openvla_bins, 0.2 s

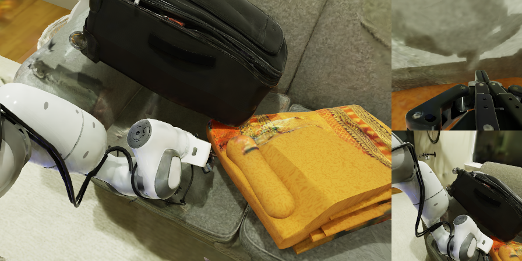R 53 83 904, 52 22 83, -35 -83 44, 0. Camera 840, 0 -52 -85

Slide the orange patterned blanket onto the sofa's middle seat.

115 122 119 134 132 134 0
